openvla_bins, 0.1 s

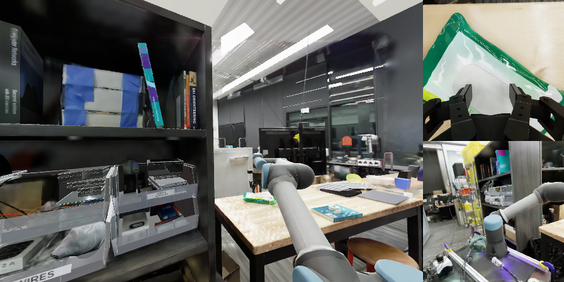R 369 403 1184, 1 100 7, 96 -3 29, 50. Camera 459, -1 -100 2

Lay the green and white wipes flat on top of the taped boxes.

129 129 129 128 128 128 144
